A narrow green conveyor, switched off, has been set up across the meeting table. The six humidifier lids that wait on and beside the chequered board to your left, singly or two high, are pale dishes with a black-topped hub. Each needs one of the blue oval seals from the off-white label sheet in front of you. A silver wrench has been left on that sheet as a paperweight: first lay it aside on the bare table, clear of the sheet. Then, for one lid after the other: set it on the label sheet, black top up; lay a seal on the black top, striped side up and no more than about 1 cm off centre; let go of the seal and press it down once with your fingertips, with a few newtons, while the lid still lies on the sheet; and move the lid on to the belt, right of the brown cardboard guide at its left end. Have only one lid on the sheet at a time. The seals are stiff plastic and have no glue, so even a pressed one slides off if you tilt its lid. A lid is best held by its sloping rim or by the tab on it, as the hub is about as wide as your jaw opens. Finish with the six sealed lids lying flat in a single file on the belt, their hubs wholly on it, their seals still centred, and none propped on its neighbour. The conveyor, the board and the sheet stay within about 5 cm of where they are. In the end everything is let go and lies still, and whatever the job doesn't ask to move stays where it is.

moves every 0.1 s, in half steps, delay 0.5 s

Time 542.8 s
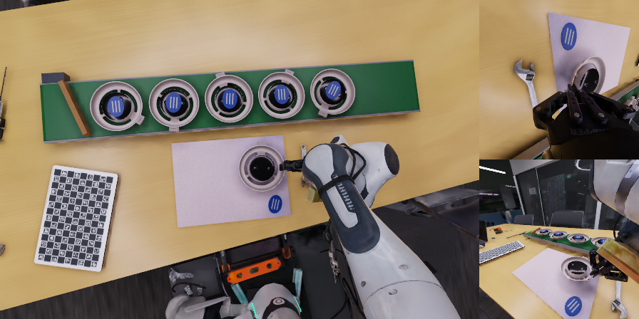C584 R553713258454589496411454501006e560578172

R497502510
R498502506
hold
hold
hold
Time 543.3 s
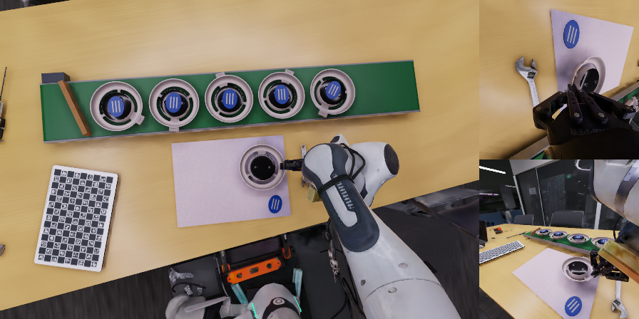C584 R554714259455589498411455499006e560578172

hold
R500498500500500500533
R498498499500500500533
R498498499500500500532
R500498497499500502523
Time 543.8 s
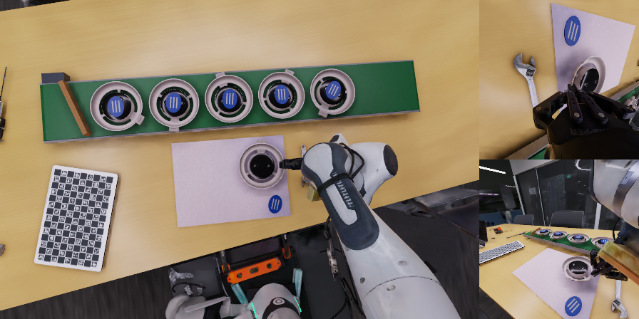C584 R553714260454589499411454498006e560578173

R508482496497500500515
R518464497497500500506
R523440475499504489500
R526422449498510477500
R506434399493518461500
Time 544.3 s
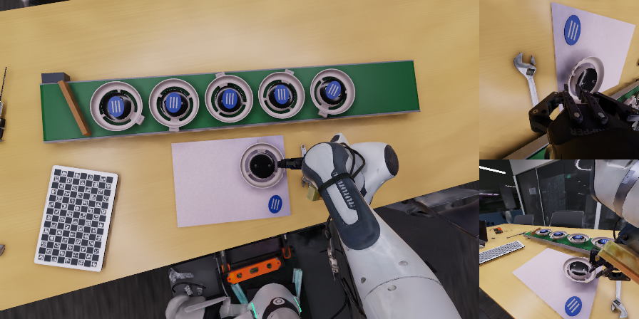C584 R553714260454589500411454498029e560578172

R482452353494526448500
R461486330496530439500
R450512322498530436500
R466544355502526444500
R488566392504524454500
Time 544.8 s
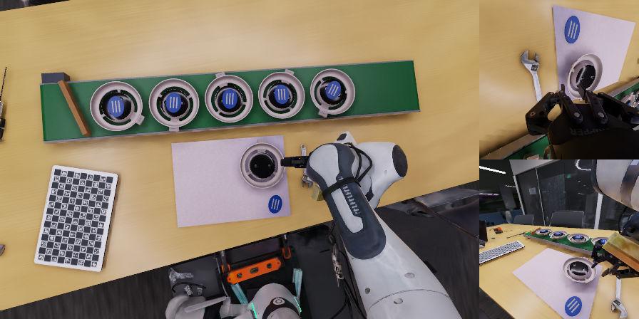C584 R557708261458591502409458500040e559577167

R507570435504516470500
R514568465502512481500
R517546486500508490500
R514528496499506494500
R508516499
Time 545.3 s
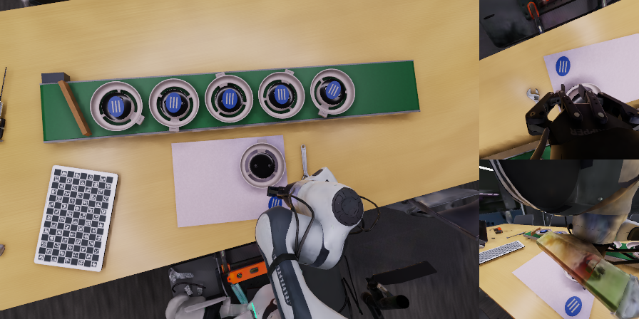C584 R549708237489599502402489515040e547572144

R506508499
R504504501
R504502501
hold
hold
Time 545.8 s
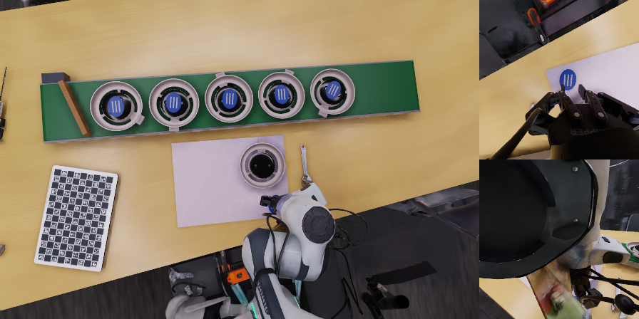C584 R549717231498600504402497520040e545572145

hold
hold
hold
hold
R504504495498500499522
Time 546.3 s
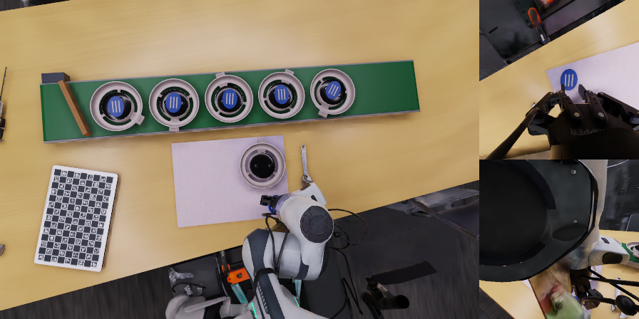C584 R550718231500600504402499521040e546572145

R508508494498500499522
R509510492498500499519
R506512489497502500511
R500516487496500499500
R499514489
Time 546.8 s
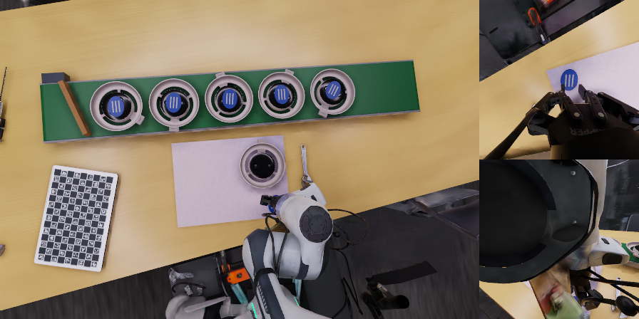C584 R550718231500600504402499521041e546572146

R497514487497500500500
R496514486496500502500
R497512487
R499514486496500502500
R497514485496500502500
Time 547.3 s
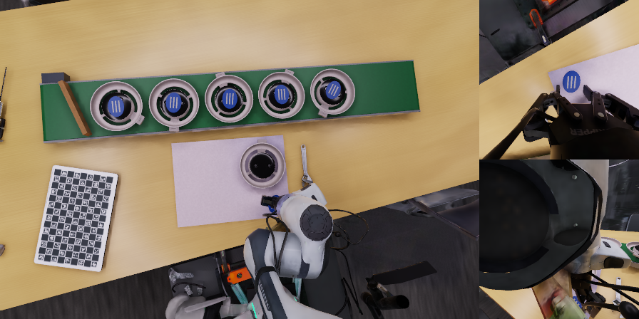C584 R551720230501600502402500522062e546572147

R499514486
R497514485496500502500
R497516485496500502500
R497516482493500502500
R495522478493500502500
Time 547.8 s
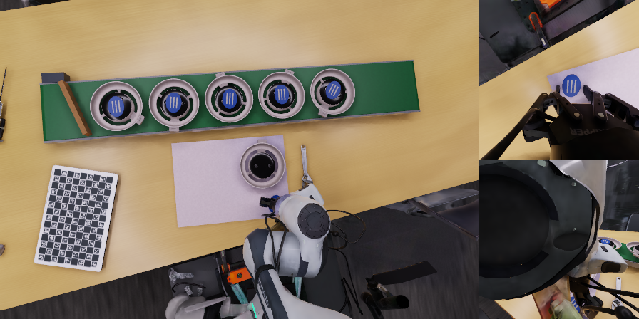C584 R550722229500600500402500521062e547572150

R495526475492500504500
R500500500500500500500
hold
R500498500
hold
R500498500500500500460
R500500500500500500460
R501500498500500500460
R508500494499504502460
R514502493499504502460
R512502492499504502460
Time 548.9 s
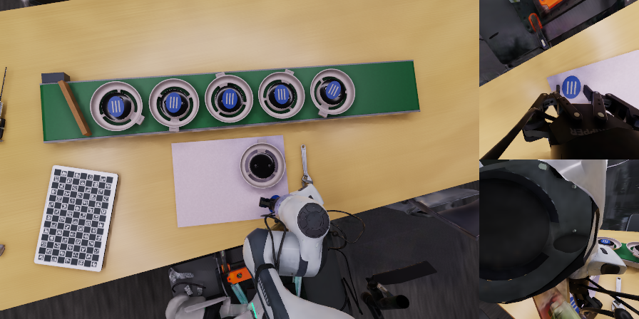C584 R550723228500600499402500521061e547572150

R512482492499504502460
R512460492
R510426498499500502490
R500396503496494502490
R477394543497488503490
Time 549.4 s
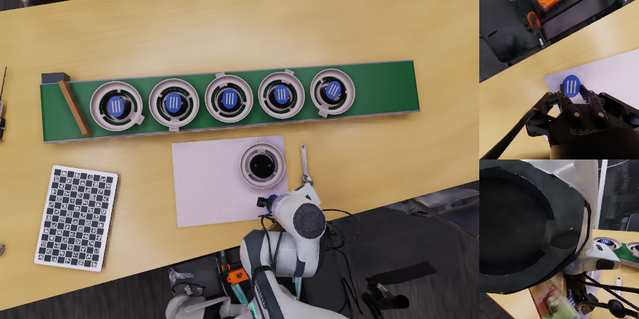C584 R548722229500600500402500520044e546572149

R455406582499482504490
R441438607499480504490
R436470618496478505490
R440498614493482505490
R443514606491486505490
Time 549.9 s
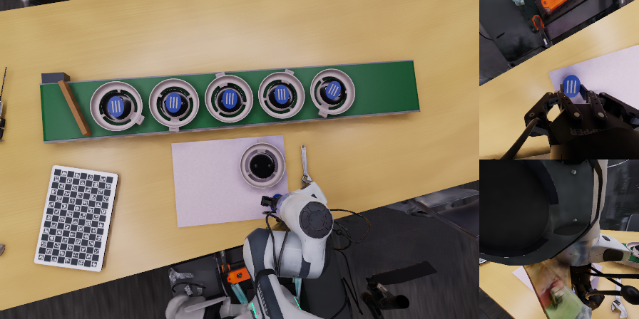C584 R551715231502600500402502521044e545572145

R454528584488490505490
R464534566489490504490
R475536539490494502490
R483534520492496501490
R488526508493498502490
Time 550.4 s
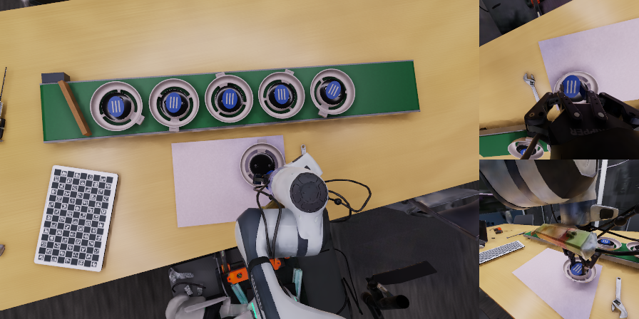C584 R542704250502600505401502510044e546572149

R492520504
R493510502
R495502503
R496498505
R496496505
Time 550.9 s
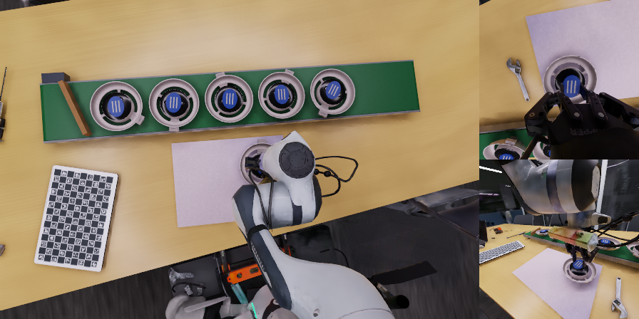C584 R538710260500600501400500506044e551575165

R497496503
R497498503
hold
hold
hold
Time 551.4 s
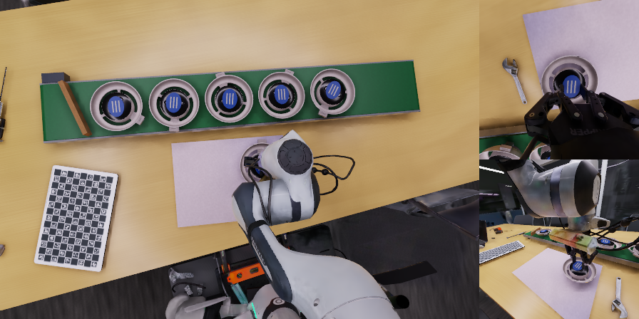C584 R537712260500600500400500506044e552576167

hold
hold
hold
R505500494
R508500491
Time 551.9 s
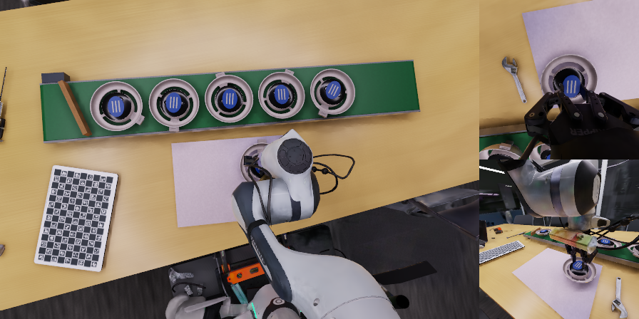C584 R537712261499600500400499505044e552576167

R508500491
R506500489
R505500491
R503500490
R503500490
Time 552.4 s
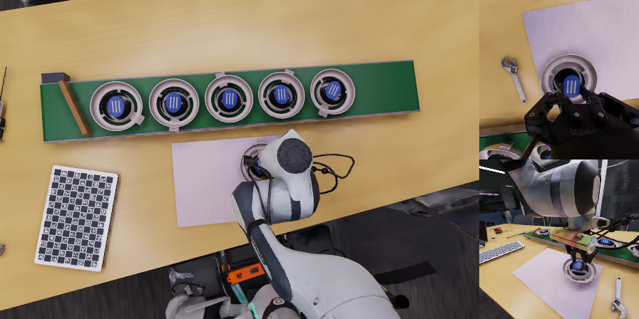C584 R537712261499600500400499506044e552576168

R503500490
R503500490
R502500491
R504498493
R502498494
R503496497
R501496498
R501494498
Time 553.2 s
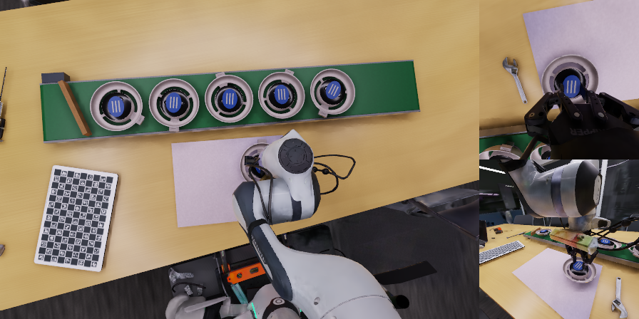C584 R538713261500600500400500506044e552576168

R501496498
hold
hold
hold
hold
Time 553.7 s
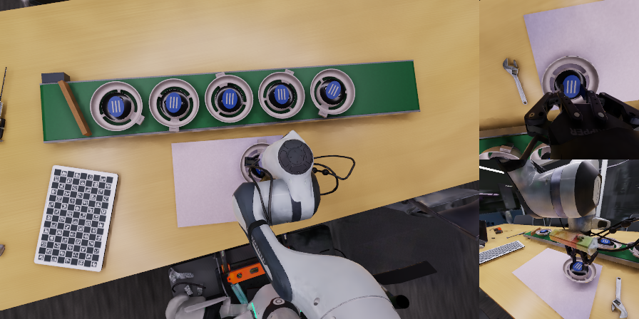C584 R538713260500600499400500505044e552576167

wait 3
R497500500500500500525
R499500502500500500525
R499500502500500500525
R499500502500500500520
R499500502500500500511
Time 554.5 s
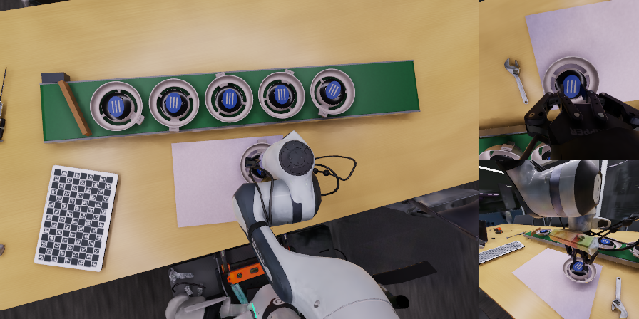C584 R538712260500600500400500505044e552576167

hold
hold
hold
R499494504503500500460
R501486508504500498460
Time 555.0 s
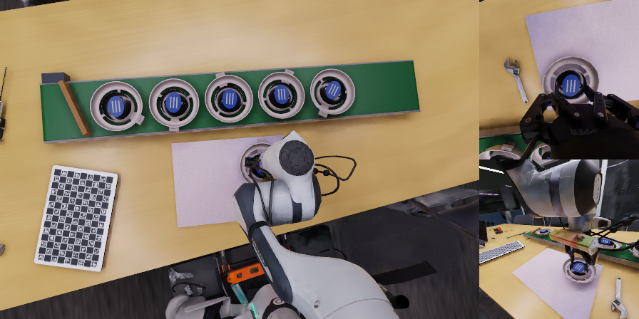C584 R538712260500600500400500505068e552576167

R501486508504500498460
R501486508504500498460
R500496503501500498460
R498504499500500500460
R498510496497500500469
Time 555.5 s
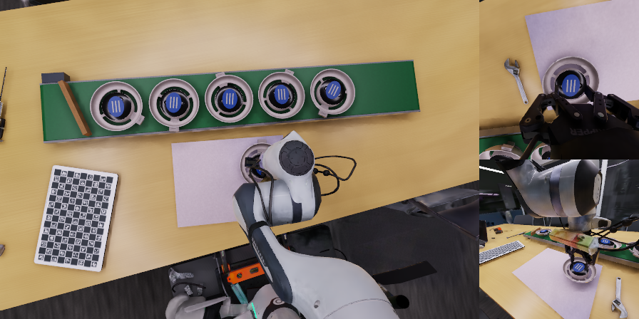C584 R538712260500600500400500505063e552576167

R498516493496500502479
R496520492496500502488
R494522492
R494520495
R496516499
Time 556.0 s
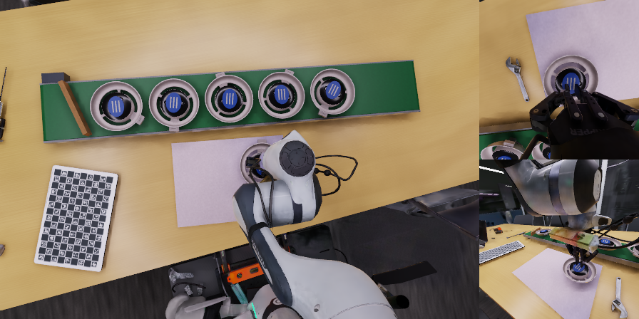C584 R538711261500600501400500505016e551575166

R496512502
R496510502
R496510502
R496510502
R496510502
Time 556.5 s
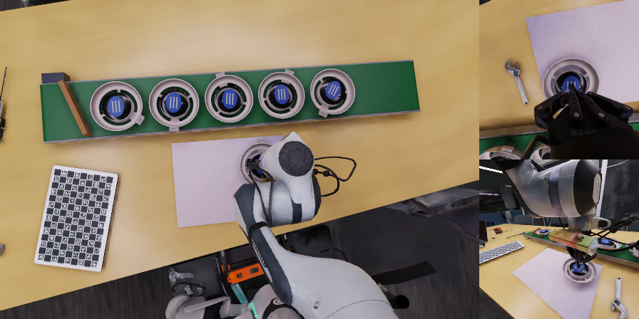C584 R538713259500600499400500505000e552576166

R496510502
R496508502
R498492512503500500532
R502474520508500499532
R510460519508498506530
R519448515506498515521
R549448509506496528512
R577454504502494538500
R598464495500492544500
R600472492499490548500
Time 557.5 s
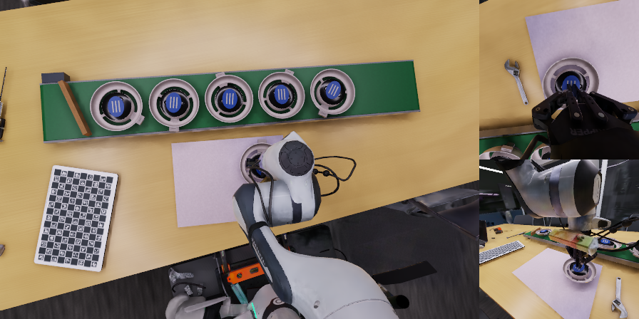C584 R538712260499600500400499505019e552575166

R582492495501490550500
R560510500501490550500
R523530506499490536500
R497542510499492523500
R479536513500494513500
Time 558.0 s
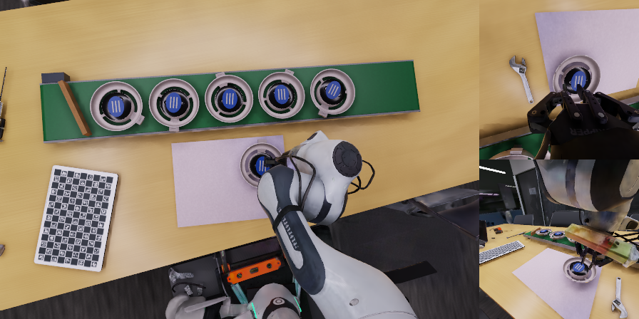C584 R548708260478598501403478503031e554575164

R476526514499496507500
R484510516
R493498518
R498492519
R502490517
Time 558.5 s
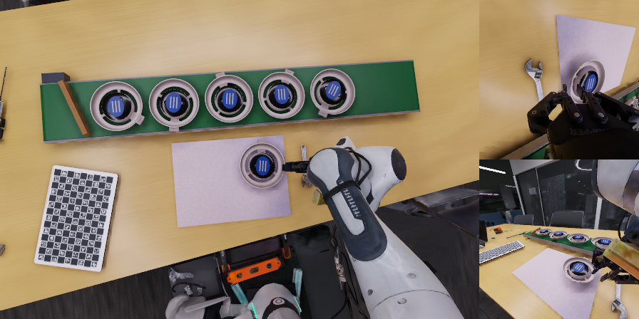C584 R557713258456590499410455499031e561577170

R502490517
R501492514
R501494508
R502498504
hold
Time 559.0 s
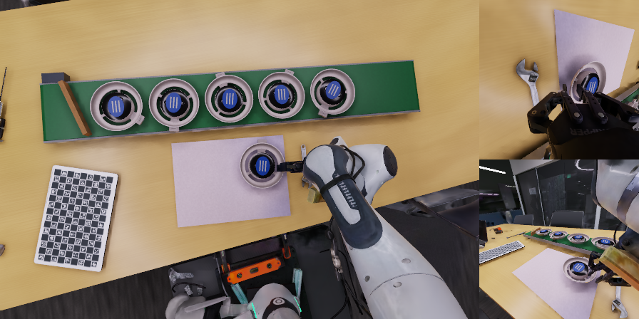C584 R554716258453588497412453499031e563579173

hold
hold
hold
hold
hold
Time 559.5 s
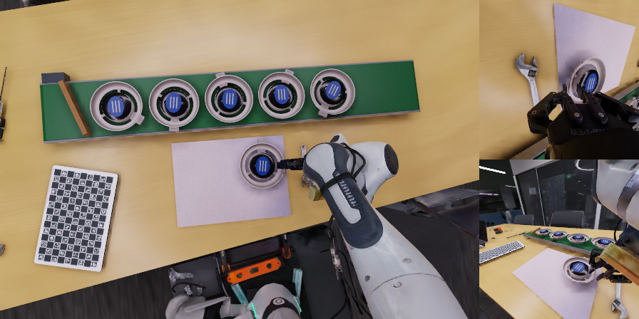C584 R554715260453588498412453498031e563579173

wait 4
R500500497500500500468
R500500497500500500468
R500500497500500500471
R500500497500500500480
R500500497500500500489
R500500497500500500495
R500480497500500500495
R500462497500500500495
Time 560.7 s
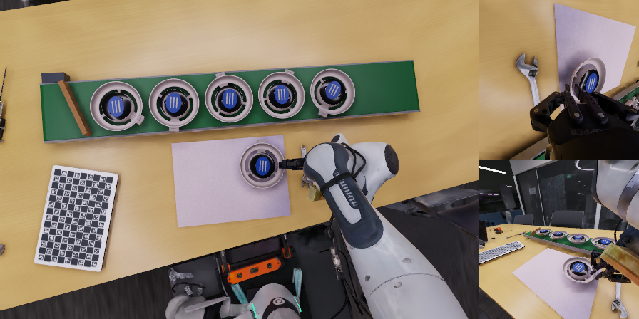C584 R554715260454589499411454498015e563579173

R500428497500510500495
R500396497500518500495
R519368505497532500495
R539350512497544500495
R583378532496552502495
R616410551496558505495
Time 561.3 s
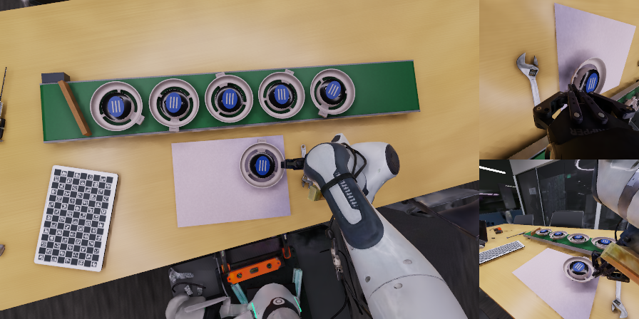C584 R555714260454589499411454498005e562578172

R641450567495560506495
R655478579494560508495
R659496590494560508495
R660504601495560506495
R662506608496562505495
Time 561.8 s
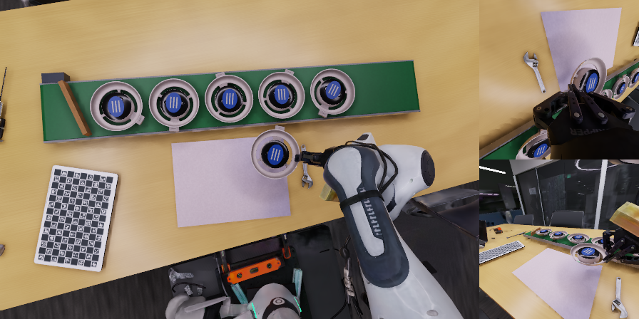C584 R563694266457589512412455517005e558574162

R664504612496562505495
R664502612496562505495
R667500612498562506495
R662502608499560504495
R658504604499556504495
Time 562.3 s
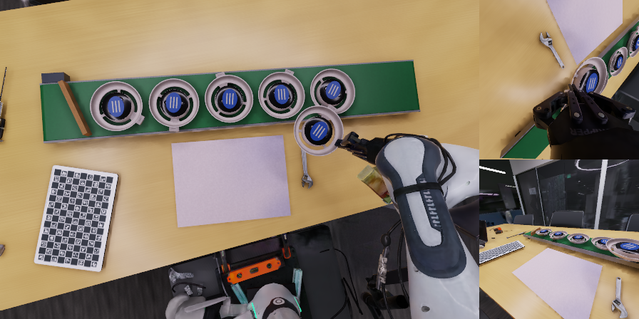C584 R595689279464589528427454551005e566577167

R638514593499550504495
R625524585497546503495
R592542568497534503495
R568554553499522502495
R541556539499514502495
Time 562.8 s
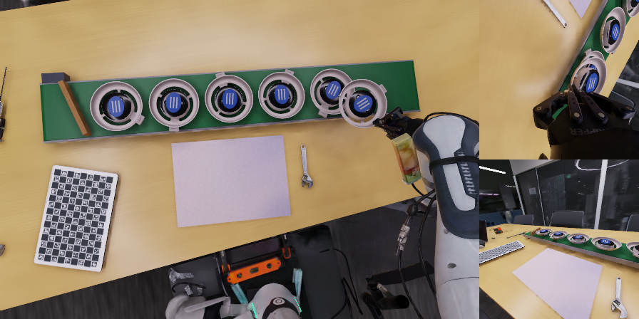C584 R621688294475589539448454572005e575584178

R524550528499508502495
R513540521500506503495
R508532519500506503495
R505526519
R503524518
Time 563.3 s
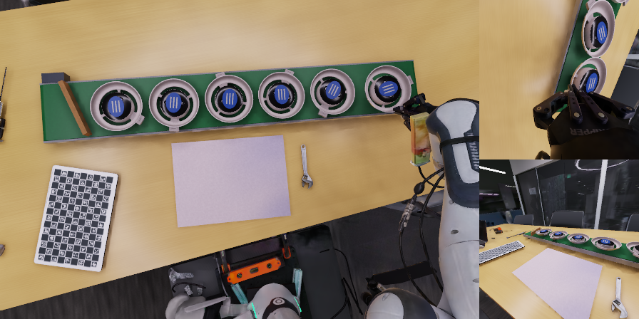C584 R638694304483589543465454582005e581593188

R504516517
R506510515
R506504515
R506502515
R507502514
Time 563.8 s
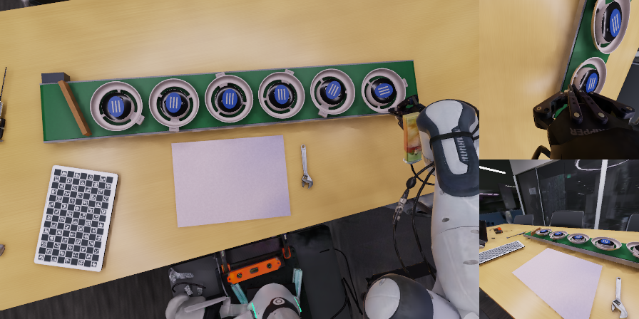C584 R640702305484589542467455583005e583597191

R505502509
R506500505
R504500501
hold
hold
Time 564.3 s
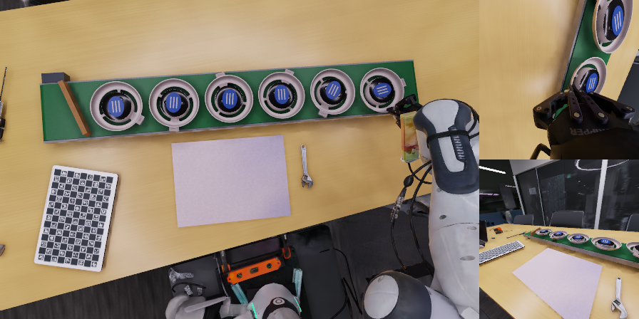C584 R640703306484589542467455583005e584598192

hold
R497498497
hold
hold
hold
